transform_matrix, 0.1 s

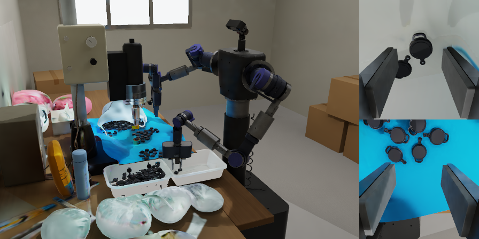R 377 -335 209, 4 1 -100, -9 -100 -1, 36. L 397 141 49, -6 -24 -97, 96 -27 0, 36. Camera 935 1678 930, -32 -88 -34, -94 34 0
right matrix: 0.995 -0.089 0.036 0.377 -0.090 -0.996 0.007 -0.335 0.035 -0.010 -0.999 0.209; gripper: 0.036
left matrix: 0.258 0.964 -0.061 0.397 0.935 -0.265 -0.236 0.141 -0.244 0.004 -0.970 0.049; gripper: 0.036

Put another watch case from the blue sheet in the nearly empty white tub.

right matrix: 0.995 -0.090 0.035 0.377 -0.090 -0.996 0.005 -0.335 0.034 -0.008 -0.999 0.209; gripper: 0.035
left matrix: 0.255 0.965 -0.066 0.397 0.935 -0.264 -0.238 0.142 -0.247 -0.001 -0.969 0.049
